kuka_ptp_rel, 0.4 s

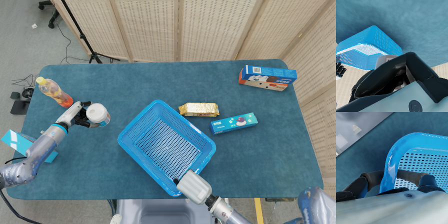R joints 44 -90 -20 -107 -86 79 -53, 249 -72 87, 19 18 -96, 51 82 26, 2, tips 13 107 98, 3 112 136, -6 84 87, -22 83 79, -40 84 73. L joints -46 -56 -12 -95 36 30 -23, 482 273 183, 9 -76 -64, 96 23 -14, 57, tips -8 89 126, 3 141 139, 14 80 94, 26 83 71, 44 81 67. Camera 229 -31 846, 39 3 -92, 3 -100 -3

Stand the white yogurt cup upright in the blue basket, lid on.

R: PTP_REL {A1 -0.42, A2 -1.08, A3 0.05, A4 1.36, A5 0.07, A6 0.04, A7 0.03}
R: GRIP(40.0)
R: SET_thumb({thumb_x -0.5, thumb_y -1.9, thumb_z 5.9})
R: SET_index({index_x -0.3, index_y 5.1, index_z 2.2})
L: PTP_REL {A1 1.44, A2 -1.25, A3 -1.87, A4 -1.94, A5 7.75, A6 -0.78, A7 -0.31}
L: GRIP(48.9)
